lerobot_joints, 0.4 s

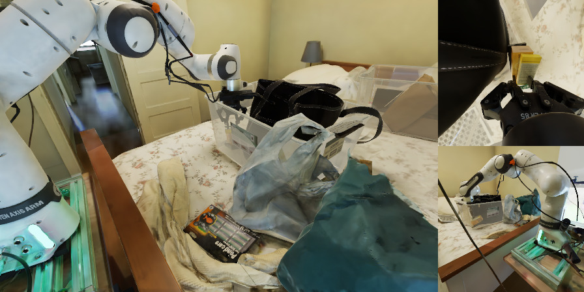R joints 10 58 10 -69 -15 120 -39, 715 197 107, -3 -10 -99, -90 44 -1, 36. Camera 203 -547 534, 44 75 -50, 85 -52 -4
{"j1.pos": 9.9, "j2.pos": 57.8, "j3.pos": 10.4, "j4.pos": -68.8, "j5.pos": -15.1, "j6.pos": 120.2, "j7.pos": -39.3, "grip.pos": 41}

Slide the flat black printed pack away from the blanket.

{"j1.pos": 9.1, "j2.pos": 53.0, "j3.pos": 10.9, "j4.pos": -70.6, "j5.pos": -14.3, "j6.pos": 117.4, "j7.pos": -39.5, "grip.pos": 41}
